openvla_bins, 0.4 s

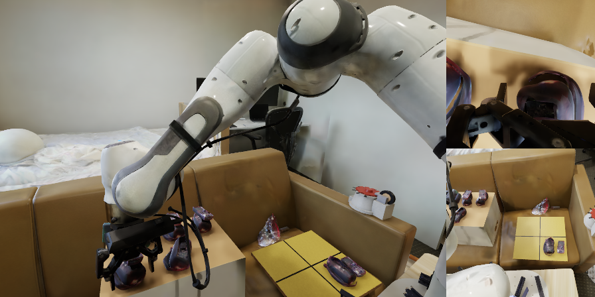R -225 328 542, 2 99 16, -79 11 -60, 85. Camera 776, 0 -96 -28

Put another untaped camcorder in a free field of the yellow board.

128 128 128 128 128 128 255
